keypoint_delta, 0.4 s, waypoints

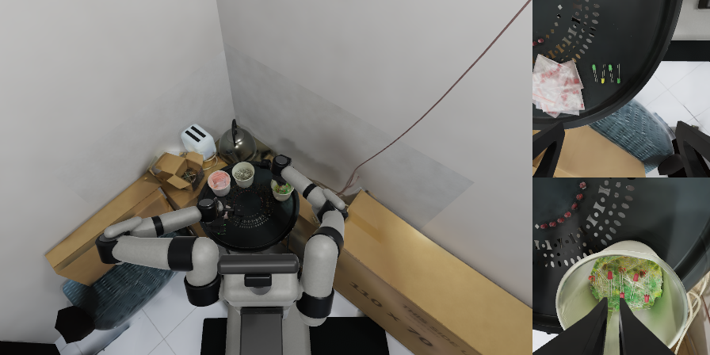R 38 1208 684, -11 99 -8, 42 12 90, 9. L -218 1141 474, -1 100 0, 1 0 -100, 89. Camera 1305, -2 86 51, 100 2 0

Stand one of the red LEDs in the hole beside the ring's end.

R495533496497499494500501502
